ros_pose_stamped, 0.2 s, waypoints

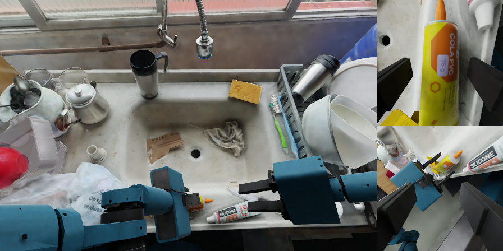R 392 -196 149, 0 83 -56, -57 -46 -68, 51. L 394 -61 30, 5 -34 -94, -99 -14 0, 64. Camera 342 -40 615, 44 -5 -89, -4 -100 4
right_pose: {position: {x: 0.3920, y: -0.1959, z: 0.1487}, orientation: {x: -0.844, y: 0.265, z: 0.138, w: 0.446}}
right_gripper: {position: 0.0508}
left_pose: {position: {x: 0.3942, y: -0.0607, z: 0.0298}, orientation: {x: 0.744, y: -0.646, z: 0.130, w: 0.114}}
left_gripper: {position: 0.0638}

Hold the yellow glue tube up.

right_pose: {position: {x: 0.3920, y: -0.1950, z: 0.1463}, orientation: {x: -0.843, y: 0.264, z: 0.138, w: 0.448}}
right_gripper: {position: 0.0493}
left_pose: {position: {x: 0.3948, y: -0.0605, z: 0.0278}, orientation: {x: 0.744, y: -0.646, z: 0.129, w: 0.112}}
left_gripper: {position: 0.0622}
